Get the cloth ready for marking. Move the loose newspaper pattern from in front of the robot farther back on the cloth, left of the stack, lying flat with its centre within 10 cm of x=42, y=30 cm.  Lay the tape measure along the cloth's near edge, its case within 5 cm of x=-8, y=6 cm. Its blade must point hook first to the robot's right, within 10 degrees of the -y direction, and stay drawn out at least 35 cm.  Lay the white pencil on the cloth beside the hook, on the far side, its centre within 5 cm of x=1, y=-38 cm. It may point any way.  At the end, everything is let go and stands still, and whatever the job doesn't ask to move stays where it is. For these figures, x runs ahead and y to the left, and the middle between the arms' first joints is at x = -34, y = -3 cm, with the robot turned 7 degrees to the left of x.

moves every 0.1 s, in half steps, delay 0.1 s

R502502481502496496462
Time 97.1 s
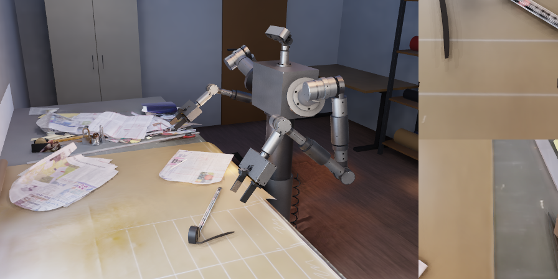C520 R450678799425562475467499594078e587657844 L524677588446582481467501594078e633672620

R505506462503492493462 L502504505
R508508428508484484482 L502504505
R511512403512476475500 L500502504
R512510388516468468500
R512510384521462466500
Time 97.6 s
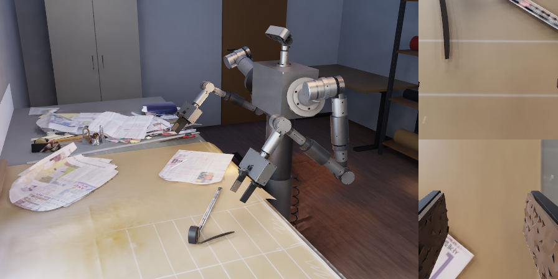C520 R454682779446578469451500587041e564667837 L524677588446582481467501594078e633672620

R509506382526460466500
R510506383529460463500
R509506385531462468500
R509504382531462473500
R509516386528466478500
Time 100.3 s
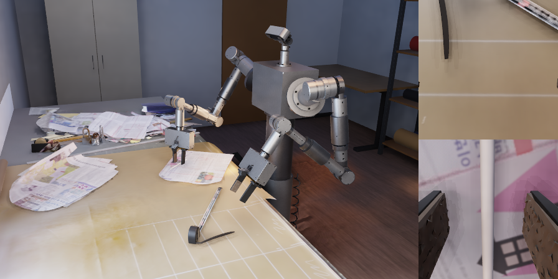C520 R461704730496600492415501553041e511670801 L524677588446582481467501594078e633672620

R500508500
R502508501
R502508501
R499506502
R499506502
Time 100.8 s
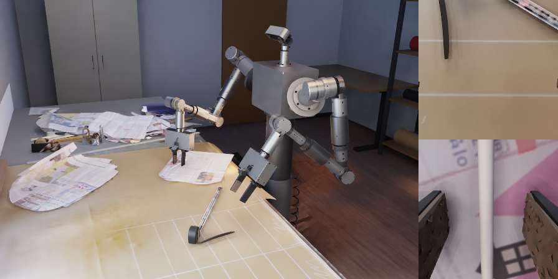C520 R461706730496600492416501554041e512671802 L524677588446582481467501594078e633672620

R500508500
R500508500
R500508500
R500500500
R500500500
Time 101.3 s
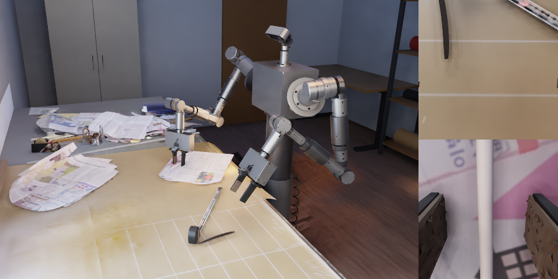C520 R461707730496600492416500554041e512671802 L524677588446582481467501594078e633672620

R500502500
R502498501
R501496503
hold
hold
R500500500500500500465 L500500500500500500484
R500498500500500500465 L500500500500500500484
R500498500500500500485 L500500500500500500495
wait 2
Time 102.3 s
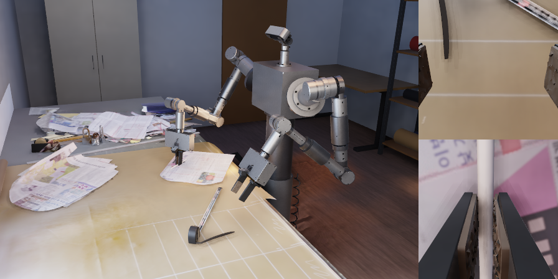C520 R461707730495600492416500554007e512671802 L524677588446582481467501594063e632672618

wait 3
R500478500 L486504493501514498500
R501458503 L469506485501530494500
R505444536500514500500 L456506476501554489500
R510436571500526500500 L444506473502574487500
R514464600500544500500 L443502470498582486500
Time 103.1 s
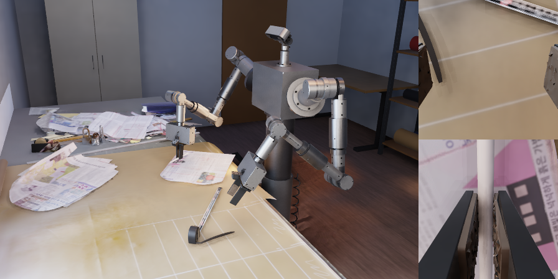C520 R462697735496600493419501559007e512671802 L517679586449586499500500600062e624670604

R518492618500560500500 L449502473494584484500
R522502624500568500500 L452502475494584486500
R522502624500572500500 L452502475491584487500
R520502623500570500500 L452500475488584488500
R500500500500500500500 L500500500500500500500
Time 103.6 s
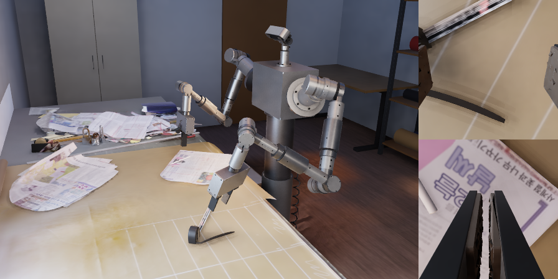C520 R467694770491600497474501597003e526675814 L503682578478594527579501562062e602658574

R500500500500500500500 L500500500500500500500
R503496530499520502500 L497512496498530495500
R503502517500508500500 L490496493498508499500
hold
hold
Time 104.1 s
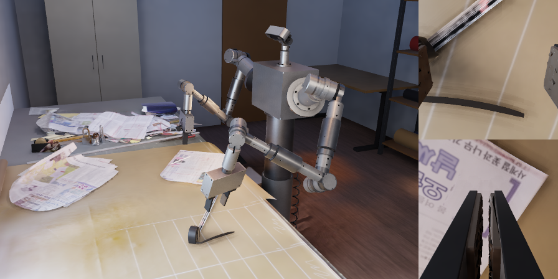C520 R467694771492600498475500597003e529675815 L503682578478594527579501561062e598654570

hold
hold
R498500477500490500537
R493500454500482500537
R485502417500456500518
R482504387500432500500
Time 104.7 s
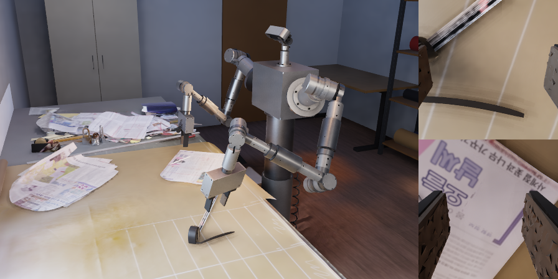C520 R466695761493600496457501590040e525675812 L503682578478594527579501561062e598654570

R484522387500438500500
R485540404500450500500
R492544447500474500500
R498544486
R500526500
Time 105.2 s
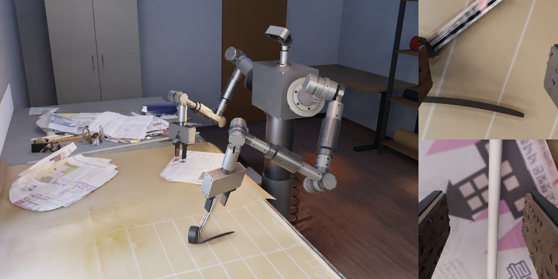C520 R463704741494600493427501569040e516673807 L503682578478594527579501561062e598654570

R502506501
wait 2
R499502502
R499506502
R500508500
R500508500
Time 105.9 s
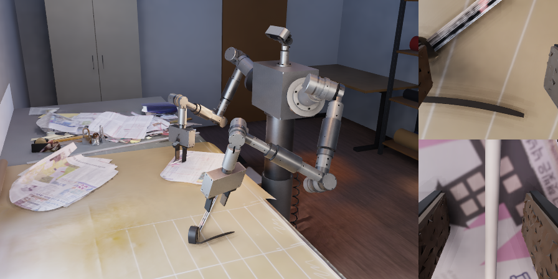C520 R463705741494600493428501569040e518673808 L503682578478594527579501561062e598654570

R500506500
R500506500
R500508500
R500508500
R500508500
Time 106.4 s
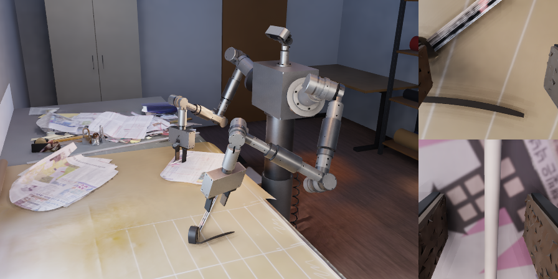C520 R463707741494600493428501569040e518673808 L503682578478594527579501561062e598654570

R499508502
R500500500
R500500500
R500500500
R499498502
R501498503
R502496501
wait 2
R500500500500500500465
R499500502500500500465
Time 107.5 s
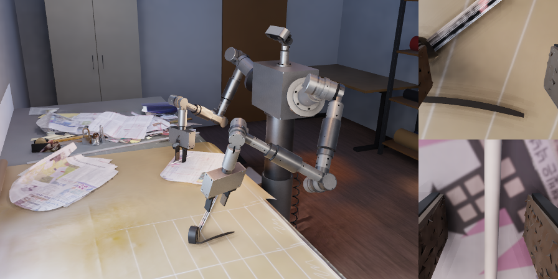C520 R463707741494600493428501569020e519673808 L503682578478594527579501561062e598654570

R500500500500500500485
hold
hold
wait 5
R499480502
R500458504
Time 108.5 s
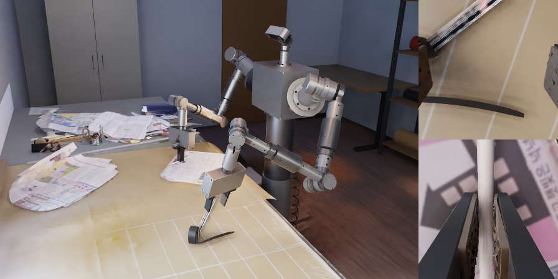C520 R463706742495600493428501569007e519674809 L503682578478594527579501561062e597654570

R507450541500516500500
R512450579500532500500
R515474605500550500500 L489500495498510499500
R518496618500564500500 L480502490496522498500
R520502623500568500500 L469502485493542497500
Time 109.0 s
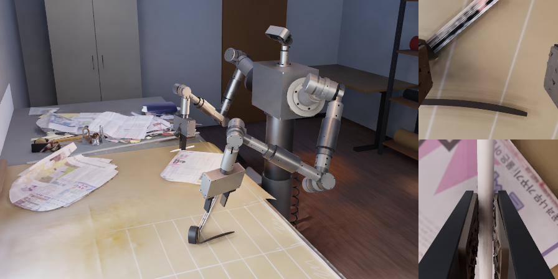C520 R466696763492600496457501590007e525675814 L501683577481594528584501554062e593652569

R520502623500570500500 L460502481489558495500
R521508617501558498500 L457500479487564496500
R521510612501546498500 L456500481486570497500
R516532581501526498500 L460500481487562500500
R509552549500508500500 L461498483488552501500
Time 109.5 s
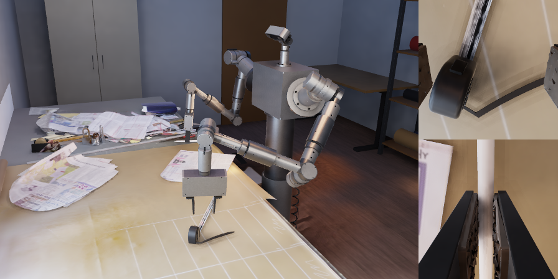C520 R470699792491600500504500600007e542676823 L491684572500598521600501495062e577641564

R507546523 L469500487493536501500
R504534506 L475500488495522502500
R502518501 L487500494497510501500
R502504501
hold
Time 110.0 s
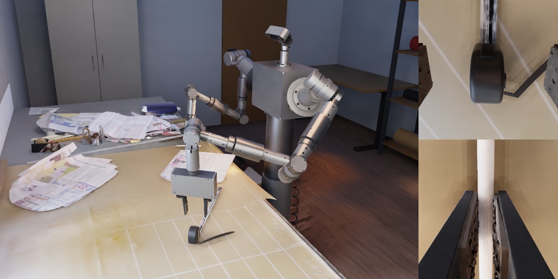C520 R471707795491600500505500600007e550675826 L486684570503598517597501476062e570637564

hold
hold
R500498500500500500539
R500498500500500500539
R498478499500498500521
R498458499
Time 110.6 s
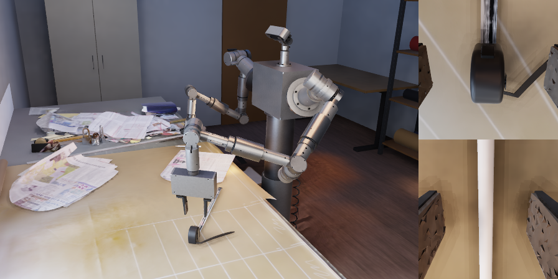C520 R472705795492600500505500600045e549675828 L486684570503598517597501476062e570637564

R490450484499468511500
R484450470499440520500
R480466464496432522500
R477482460491428522500
R480492459488428521500 L498512490
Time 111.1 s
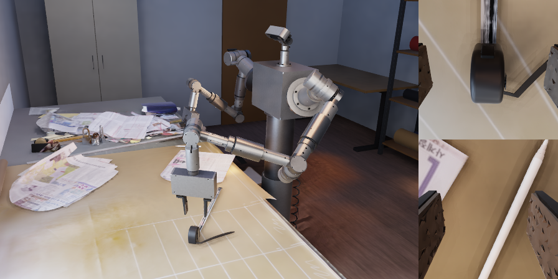C520 R467695787478597488454501589046e545674836 L486684570503598517597501476062e570637564

R480496459487428518500 L496526480
R481502457483428516500 L496540480
R481508457481428515500 L496550485
R483522461482436509500 L500550491
R484534465484444506500 L501548498
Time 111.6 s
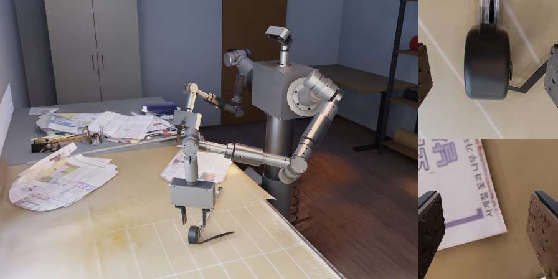C520 R462697775483589457408501539046e545670849 L485694565503599517597501476062e570638564

R490536480489470504500 L500536500
R496534494496494500500 L500524500
R501522498 L500512500
R500504500
hold
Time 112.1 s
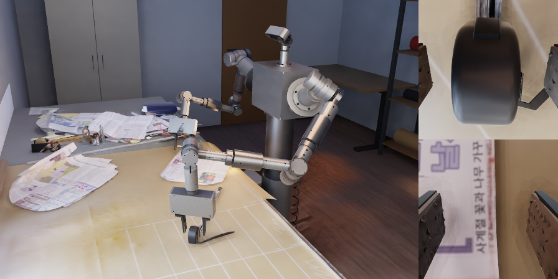C520 R460703772488586451403501526046e543669852 L485700565503599517597501476062e571640565

hold
R500504500
R497506501
R497506501
R497506501
hold
R500504500
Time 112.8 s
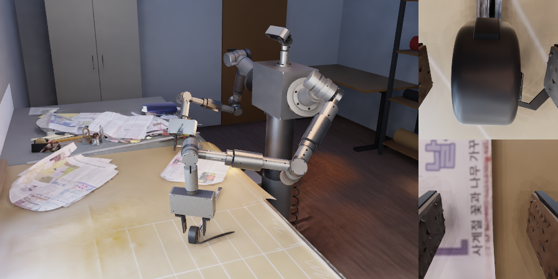C520 R460704772487586451403501526046e544669852 L485700565503599517597501476062e571640565

R500506500
R500506500
R500506500
R500508500
R500508500
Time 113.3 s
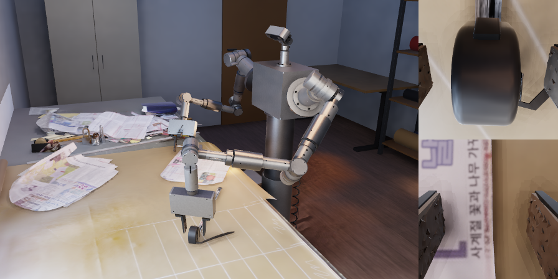C520 R460706772487586451403501526046e544669852 L485700565503599517597501476062e571640565

R500500500
R500500500
R500500500
R501498503
R501496503
hold
R500500500500500500460 L500500500500502500460
R500502500500500500460 L500500500500502500460
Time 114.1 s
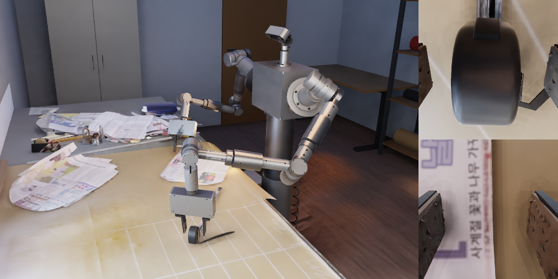C520 R460705772487586450403501526026e544669852 L485700565503599517597501476043e571640565

R500502500500500500474 L500500500500500500479
R500500500500500500492 L502500501500500500494
R500500500500500500492 L500500500500500500494
R500500500500500500492 L500500500500500500494
L500500500500500500504
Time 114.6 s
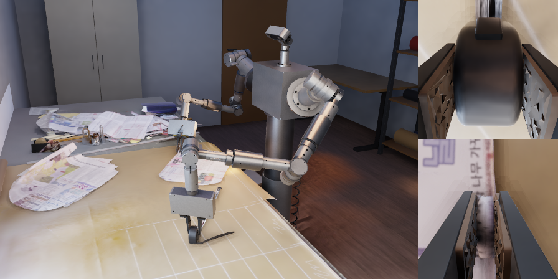C520 R459706772487586450403500526008e544669852 L485700565503599517597501475029e571639565

hold
R500492500 L500488500
R500484500 L500476500
R500490500 L500464500
L498452499
L498460499
L500470500
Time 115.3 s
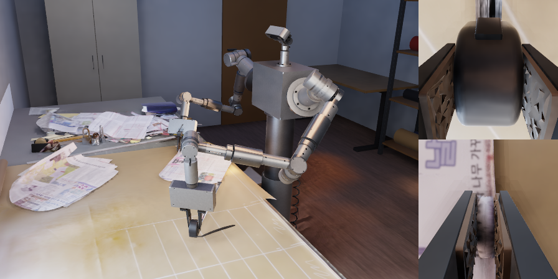C520 R460705772487586451403501526008e544669852 L485692565504599517597501476029e570638564

L500484500
L498496499
hold
hold
R497496488500502500492 L502498514
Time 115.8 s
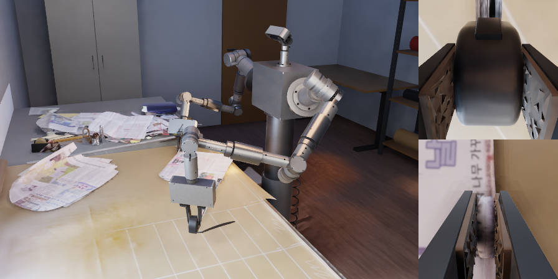C520 R460705772487586451403501526008e543670851 L485690566503599517597501476029e570638564

R493494474500504500493 L506500529
R486492451500508500492 L513500551500496500500
R481492433500510500493 L516502572500494500500
R476494417499512502493 L519504594500492500500
R473498409500514500492 L524502607500490500500
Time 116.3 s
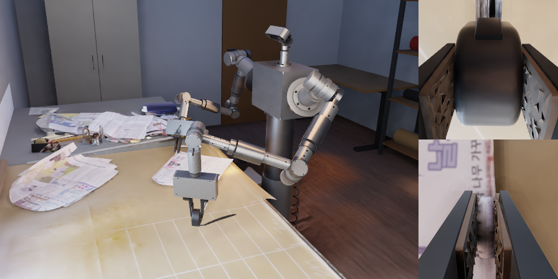C520 R456703758483586453406501534008e537672842 L488689581502599516598501481029e572643568

R473498405500514500492 L525502612500490500500
R471498404499514502493 L523502613500488500500
R471498404499514502492 L523504613501488498500
R471498404500514500493 L525502614500488500500
R471496404500516500492 L523500613500486500500
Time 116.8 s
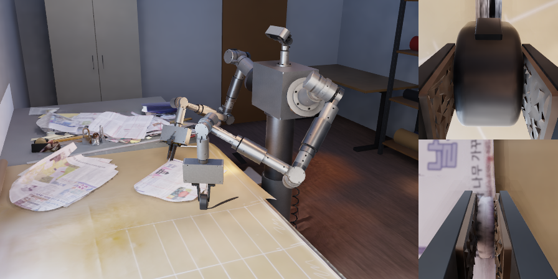C520 R449703736477586455412501547008e528675824 L494689609501599517600501492029e573653578

R473496405500516500492 L523502613502486501500
R471496404501514503493 L525502614502486501500
R471498404499516502493 L525502614500486500500
R471498404500516500493 L522502615500488500500
R472496406500516500492 L523500613500488500500
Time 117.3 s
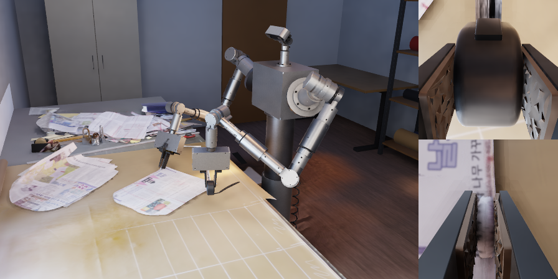C520 R440704708470587461421501562008e519672801 L501690643498599517600501508029e571662595

R471494404499516502492 L525500614500488500500
R471496404500516500493 L524500616500488500500
R471496404500516500492 L522500615502490501500
R471496404499516502493 L521500612502492501500
R474496407501514503492 L521508599500494500500
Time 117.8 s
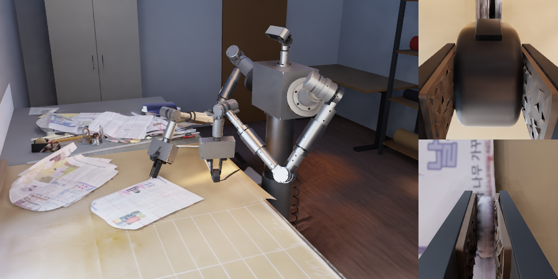C520 R432704683464587466433501574008e510662780 L507690673496599516598501520029e569666613

R475496410502514501493 L520516587500496500500
R479502425500512500493 L512532557
R481506438499508502492 L506546529
R486506455500506500492 L502540510
R492504471500504500492 L502530501
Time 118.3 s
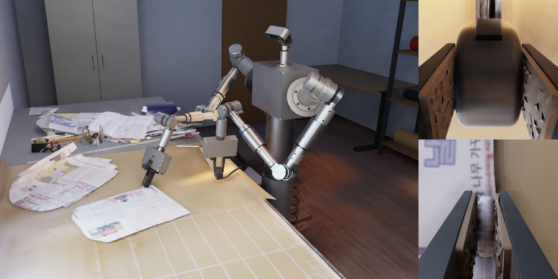C520 R426705665460587471441501581008e504651766 L510698687496599517598500522029e570668621

R495500487 L500516500
R500500496 L500504500
hold
hold
hold
